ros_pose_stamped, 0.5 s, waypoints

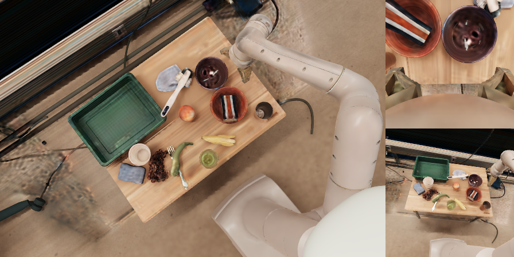R 592 -257 184, 4 16 -99, 100 -4 3, 158. Camera 398 120 1348, 9 -8 -99, -63 -78 1
pose: {position: {x: 0.5923, y: -0.2566, z: 0.1841}, orientation: {x: -0.717, y: -0.692, z: -0.068, w: 0.044}}
gripper: {position: 0.1578}

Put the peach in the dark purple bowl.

pose: {position: {x: 0.5896, y: -0.0961, z: 0.1386}, orientation: {x: -0.899, y: -0.437, z: -0.021, w: 0.014}}
gripper: {position: 0.1239}
